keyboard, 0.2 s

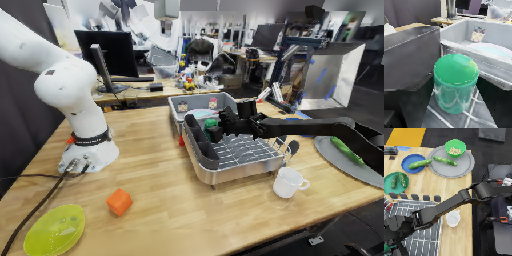R 97 384 579, -70 41 59, 65 0 76, 59. Camera 493, 1 56 83, 100 -2 0

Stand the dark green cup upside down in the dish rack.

> z27
